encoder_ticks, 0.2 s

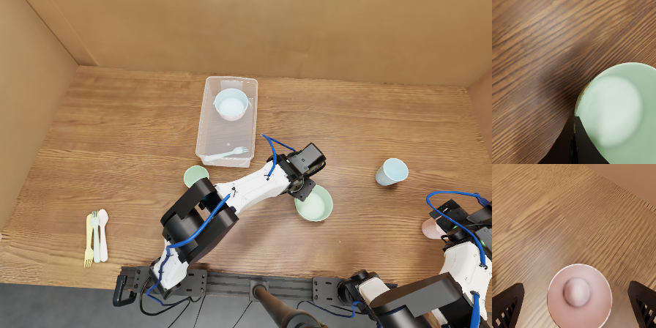R joints -58 73 39 -14 -6 -6, 201 -536 132, 46 -52 -72, -75 -66 0, 93. L joints -49 116 82 -35 7 -15, 288 -112 66, 14 -35 -93, -60 -77 20, 1. Camera 29 50 862, 38 1 -92, 6 -100 1
1383,2879,2490,1892,1974,1982,93,1490,3371,2981,1649,2122,1881,1

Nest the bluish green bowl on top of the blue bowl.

1383,2879,2490,1892,1974,1982,93,1578,3304,3042,1573,2106,1800,0
